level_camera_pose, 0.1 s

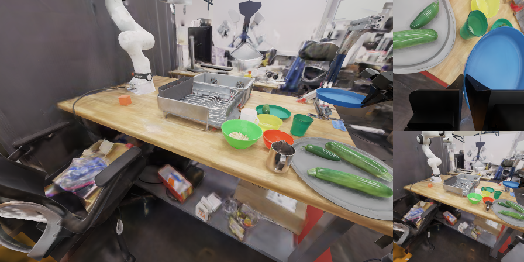R 620 217 529, -30 90 31, -17 -37 92, 1. Camera 390, 1 54 84, 100 -1 0
R655554382470590531483463592001

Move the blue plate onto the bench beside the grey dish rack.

R644554386470591529479464591000
